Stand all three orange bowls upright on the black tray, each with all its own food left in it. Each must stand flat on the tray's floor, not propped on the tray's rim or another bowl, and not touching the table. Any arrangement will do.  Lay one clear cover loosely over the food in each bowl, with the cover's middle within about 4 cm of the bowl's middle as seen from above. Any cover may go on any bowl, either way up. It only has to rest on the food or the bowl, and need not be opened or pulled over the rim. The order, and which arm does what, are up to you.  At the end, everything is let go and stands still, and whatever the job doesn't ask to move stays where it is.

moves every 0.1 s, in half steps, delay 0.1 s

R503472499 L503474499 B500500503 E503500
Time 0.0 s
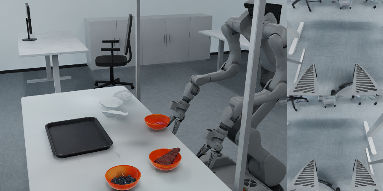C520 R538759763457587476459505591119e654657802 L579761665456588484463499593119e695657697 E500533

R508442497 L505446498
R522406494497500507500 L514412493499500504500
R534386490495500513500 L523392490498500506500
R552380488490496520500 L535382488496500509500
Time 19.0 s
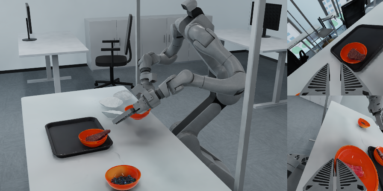C520 R498691703502572431413467463005e548648830 L464673617420558485515544589035e616620633 E500533

R354484474500544502496 L565528378502482472505
R356488472500544502496e451522433 L557534379504484470500
R353488470500544502496 L553538378506486469500
R350492474500544502496 L543544391503488474500
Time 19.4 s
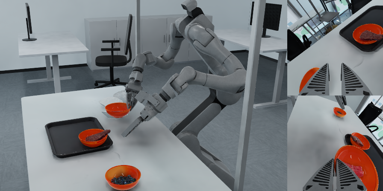C520 R470690699481572434406468492005e541653816 L476680592436574479513538591038e614614628 E500533

R352494474500544502496 L535546406503490480500
R356500474500540502496 L523540434502494488500
R356500474499538504496 L512530453
R374504479499532504496 L505516478
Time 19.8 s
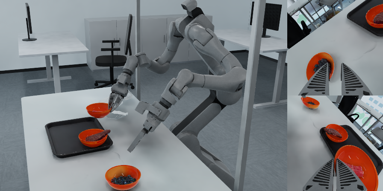C520 R440691694462572442408467520005e533654799 L481688578444579477512536592038e610610623 E500533

R394506482500526502496 L503506492
R421506489502516502496
R440502496502510502496
R466498499
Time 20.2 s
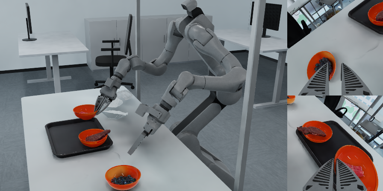C520 R425693692455573448411468531005e528653788 L482689577444579476512536592038e610610623 E500533

R484494498
R492494499
R492496501
R496498499
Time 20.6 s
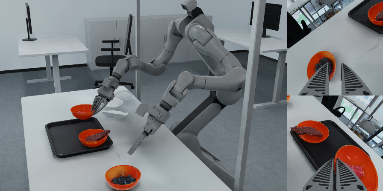C520 R423692692454572448411467532005e527652786 L482689577444579476512536592038e610610623 E500533

hold
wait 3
R502526498 L497516494
R503550494 L494534487
R507566495 L483550476
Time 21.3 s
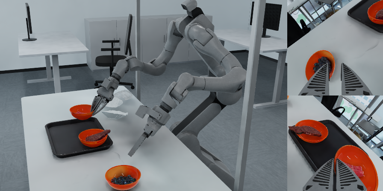C520 R423697691453572448412465532005e528653786 L482693576445580477513535593038e608611623 E500533

R504564499 L476558470
R504552501 L473550472
R506538501 L471538476
R504518501498500500532 L476524481
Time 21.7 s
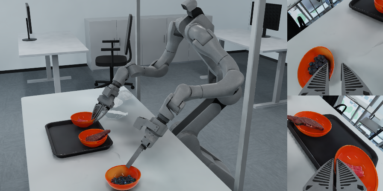C520 R423706691454572448411466531005e531654785 L478706572445580477513535593038e603614622 E500533

R502506500498500500532 L480516485
R502504502500500498523 L487504490500500502462
R502504502 L493496493500500500462
R511480506 L497494495500500500481
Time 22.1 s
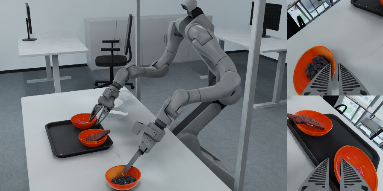C520 R423707691454572448411466531035e532654786 L476708571444580477513536593004e600616621 E500533

R521456507 L496496499
R530426520 L496496499
R534410535 L496496499
R510424576 L495480503
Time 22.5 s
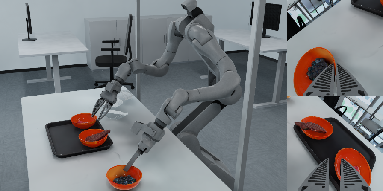C520 R429694694455572447411467531035e531654791 L476708570444580477513536593004e600615621 E500533

R485448609 L493462507
R472470629 L478436525
R479482626 L468422542
R477486626 L448418570500508500497
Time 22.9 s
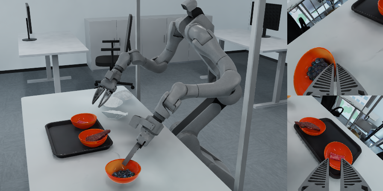C520 R424685717454572448411467532035e530653805 L473697574445580477513536593004e599613619 E500533

R477490624 L434420588500516502497
R475494624e518488561 L425434603500522502497
R475496624 L423446605500524500497
R477500622 L419458608500524500497
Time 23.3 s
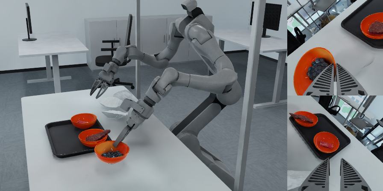C520 R417681742454571447412466532035e531650818 L460685594443581485525535590004e591610616 E500533

R477502624 L413460605500526502497
R479504612 L411464605499528504497
R483506599 L409466603499528504497
R488506573e504476545 L407470604499528504497
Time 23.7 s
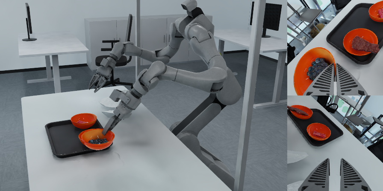C520 R412680764454571448411466532035e532646827 L445683617442581497542534584004e577607613 E500533

R491506553e503476541 L404468600499526506497
R495504536 L400470599499526508497
R498504516 L397472601499528508497
R502504502 L394474597499528508497
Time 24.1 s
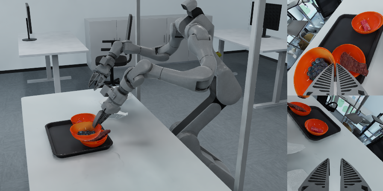C520 R411680771454572448411466531035e532643832 L429684639443582509559533574004e559606613 E500533

L392476598499526508497
L394486599501524506497
Re502492514 L397496601503524506497
Re502490516 L409506587501520506497
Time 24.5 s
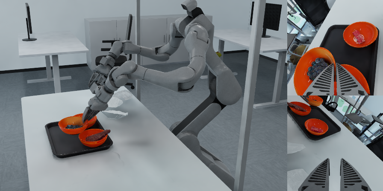C520 R411680770454572447411466532035e532643832 L412687659445581519571534562003e541609618 E500533

R501502504 L425512577501516504497
L446512555501510504497
L462510539501504504497
L481506520
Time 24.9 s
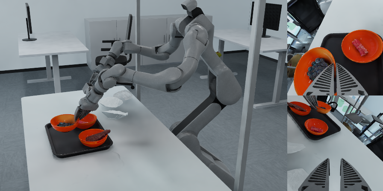C520 R411680771454572448411466532035e532642833 L402691670445580523574535557003e530612624 E500533

L491500509
L494496501
L496496501
L496496501
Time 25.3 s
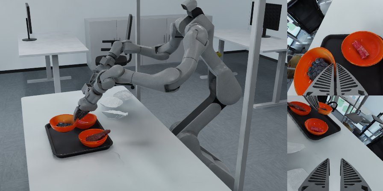C520 R411681771454572448411466532035e532642834 L401692671445580524574535557003e529612625 E500533

L496496499
L498496500
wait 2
L500524502
L499552504
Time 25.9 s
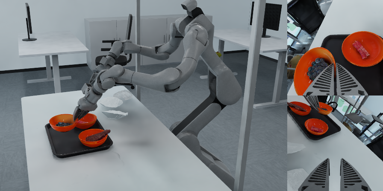C520 R411680771454572448411466532035e532642834 L400692671444579523574536557003e528613625 E500533

L503568505
L505566505
L504550503
L504540503
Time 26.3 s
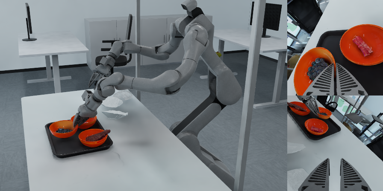C520 R411680771454572448411466532035e532642834 L400704672444579523574536557003e528616628 E500533

L502520500500500498533
L504508501500500498533
L504502501500500500524
L504504501
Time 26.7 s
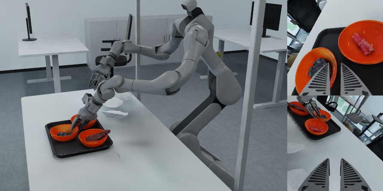C520 R411680771454572448411466532035e532642834 L400706672444579523574536557034e528617628 E500533

L504504499
L502504498
L502502498
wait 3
L512476502
L524450503
L542422518502500502500
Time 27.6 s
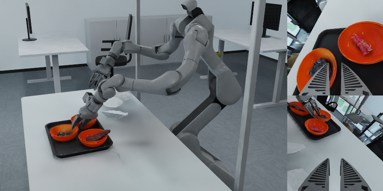C520 R411680771454572448411466532035e532642834 L402701672443579523574536557035e532617626 E500533

L556406530505500507500
L578414549512498514500
L593432559518496517500
L611468578526496514509
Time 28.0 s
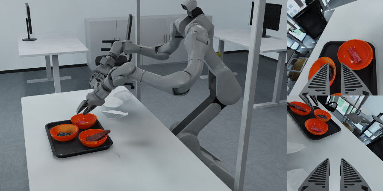C520 R411680771454572448411466532035e532642834 L413679679434570528568540562035e546618621 E500533

L616486584531494512509
L622506597534492503514
L623514605535492495511
L617520605530488484515
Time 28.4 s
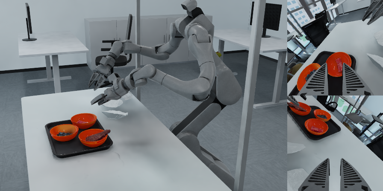C520 R411680771454572448411466532035e532642834 L433674695428558537561530573051e567627623 E500533

L613526604525488477511
L603530601520488472515
L597538600514486470510
L575542587509488475508
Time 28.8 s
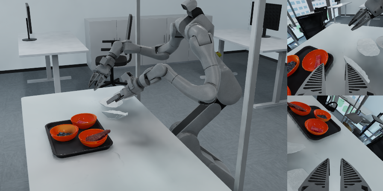C520 R411680771454572448411466531035e532642834 L454682714435566538557509582068e575639633 E500533

L556542576508490483500
L535538551505494491500
L524534534505498495500
L510520514
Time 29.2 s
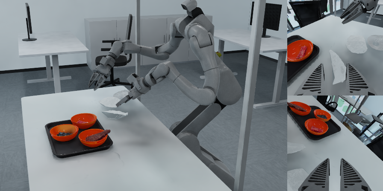C520 R411680771454572448411466531035e532642834 L462689725439570538554501584071e576648644 E500533

L503506505
hold
hold
L487518508500498500500
L474536517
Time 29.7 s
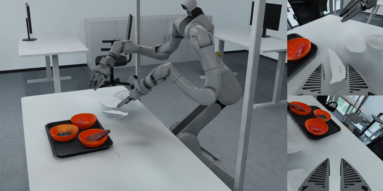C520 R411680771454572448411466531035e532642834 L462692727440570538553500585071e576648645 E500533

L458554525500496502500
L446566527
L450564526
L453552520
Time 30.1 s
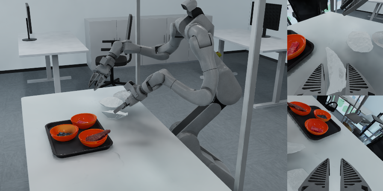C520 R411680771454572448411466531035e532642834 L454705732439570537552500585071e572650648 E500533

L466534516
L472524512e469500504
L485510508500500500460e478498499
L494500503500500500460
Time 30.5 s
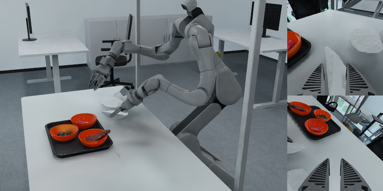C520 R411680771454572448411466531035e532642834 L449711734438570537552501586053e567651650 E500533

L498496502500500500460
L501500504500500498472
L501500504500500498473
L501498504502500500473
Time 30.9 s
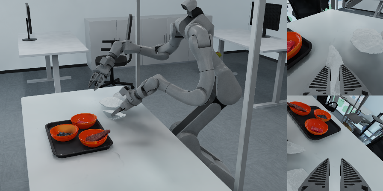C520 R411680771454572448411466531035e532642834 L449711734439570536551501586028e566651649 E500533

L498482500
L495464493
L477442473
L461428458
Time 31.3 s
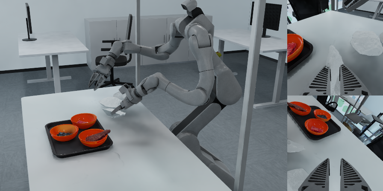C520 R411680771454572448411466531035e532642834 L447705732439570536551500586028e564650648 E500533

L440426435500496500490
L428432422500494500490
L419442412500492502490e444468464
L416454406498490502490e445462458
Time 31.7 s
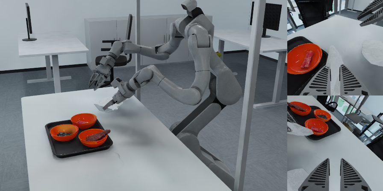C520 R411680771454572448411466531035e532642834 L434691718438570535548499587028e556646644 E500533

L410464393496488501490
L410466393498490500490
L411472397500490500490
L409472395500490502490
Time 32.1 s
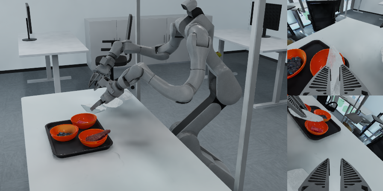C520 R411680771454572448411466531035e532642834 L417686697435570529542500591027e546638637 E500533

L409476395500490502490
L408478391500488502490
L408484391498488502490e449440471
L408488393498488502490e447436477
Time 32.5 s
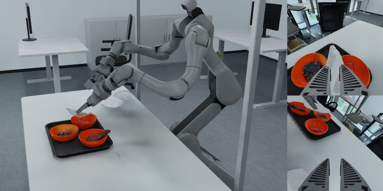C520 R411680771454572448411466531035e532642834 L401684677434571525536500593027e537629632 E500533

L417488400500490502490
L429490416500492502490
L448496438
L462498456
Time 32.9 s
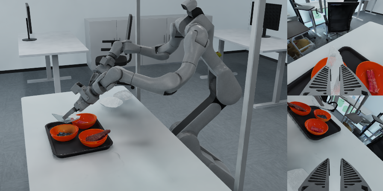C520 R411680771454572448411466531035e532642834 L388684662432570522531500595027e529621630 E500533

L479498477
L489494488
L496496497
hold
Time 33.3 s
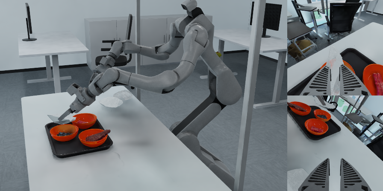C520 R411680771454572448411466531035e532642834 L385684659432570521530500595027e527618630 E500533

hold
R502472498
R503442496
R503396492491504505500
R504368488483506508500
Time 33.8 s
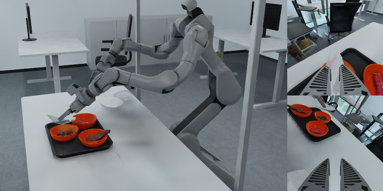C520 R411670770453571447412466533035e531641835 L385684659432570521530501595027e527618630 E500533

R510362483471510508500e508500503
R513364482460514511500e522516489
R515368482454518512500
R517370478450518513500
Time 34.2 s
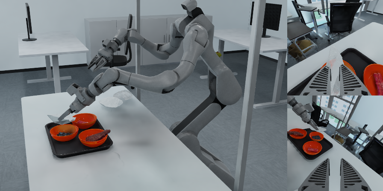C520 R413640767442551436419470550035e533643831 L385684659432570521530501595026e527618630 E500533

R517366476444520515500
R517364476442520514500
R515378478444520515500
R513388482446520515500
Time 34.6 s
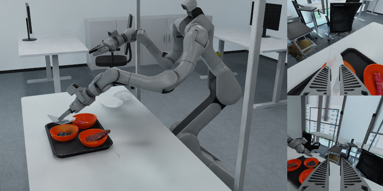C520 R415613763429518432430485569035e539653814 L385684659432570521530501595026e527618630 E500533

R514422486458514510500
R511450491471510506500
R506476497485506504500
R505490497494502501500
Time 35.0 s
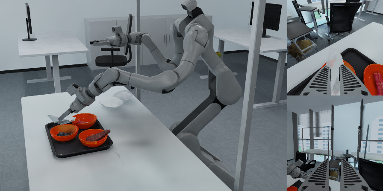C520 R417602761423500436436497577035e543657798 L385684659432570521530501595026e527618630 E500533

hold
hold
hold
hold
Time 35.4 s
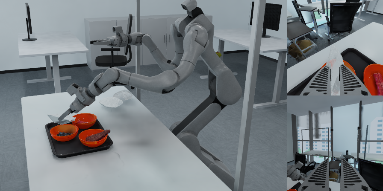C520 R417602761423500436436498577035e544657797 L385684659432570521530501595026e527619630 E500533

L501518504
L503536508
L505550507
L504550503
L502538500
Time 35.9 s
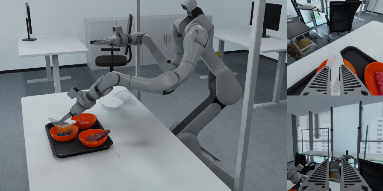C520 R417602761423500436436498577035e544657797 L385691660432570521530501595026e527620631 E500533

L502528500
L502514500500500500533
L504508501500500500533
L502504500500500500529
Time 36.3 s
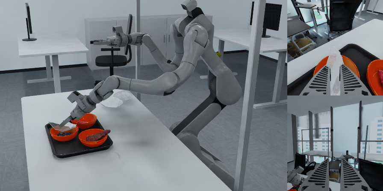C520 R417602761423500436436498577035e544657797 L385695660432570521530501595052e527621632 E500533

L502502498500500500506
hold
hold
hold
